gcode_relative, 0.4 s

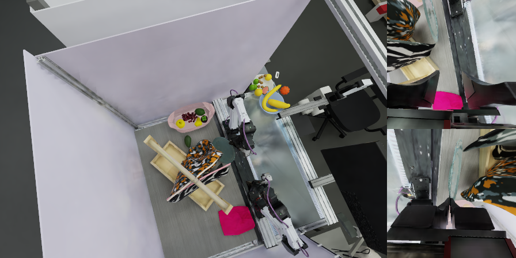R 74 -185 211, 30 26 -92, 91 21 36, 3. L 37 101 239, 3 -75 -66, -95 18 -26, 60. Camera 389 -95 1432, -7 -22 -97, -95 30 0

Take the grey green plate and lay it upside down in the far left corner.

T1 G91 G1 X-22.0 Y77.8 Z4.9 A19.8 B6.8 C2.9 S0.0
T2 G91 G1 X0.5 Y0.0 Z0.8 A0.0 B0.0 C0.0 S60.1
